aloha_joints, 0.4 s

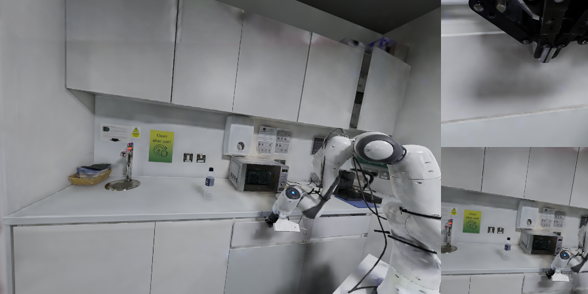R joints 45 20 -26 -137 -74 166 119, 508 164 -80, 45 -23 -86, -43 -90 1, 0. Camera -28 909 466, 86 -50 -10, -49 -86 11
[0.793, 0.345, -0.456, -2.392, -1.292, 2.900, 2.074, 0.00]

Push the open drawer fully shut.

[0.752, 0.419, -0.447, -2.319, -1.275, 2.946, 2.040, 0.00]
